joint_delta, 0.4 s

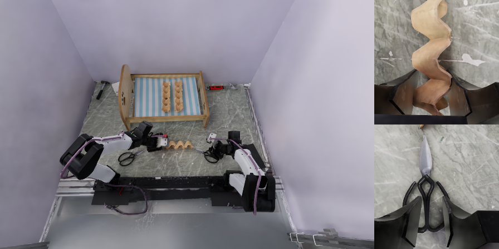R joints -1 58 21 -31 -40 -58, 181 -219 30, 30 64 -70, 91 -42 1, 32. L joints -35 83 32 -5 28 49, 218 82 23, 15 -68 -72, -98 -2 -18, 43. Camera -193 -20 974, 51 -5 -86, 0 -100 6

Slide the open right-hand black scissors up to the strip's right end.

R508506484511508507499 L500500500500500500497
